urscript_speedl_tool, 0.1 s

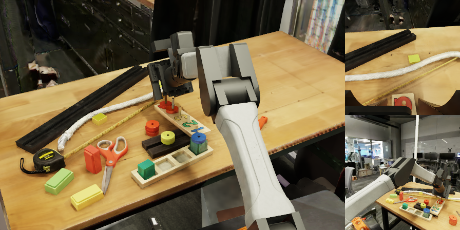R -21 623 1002, -38 60 70, 89 4 45, 62. Camera 669, 0 57 83, 100 0 0

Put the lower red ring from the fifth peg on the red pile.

speedl(in_tool([-0.035, 0.003, 0.024, 0.01, -0.04, 0.01]), a=5)
rq_move(41)
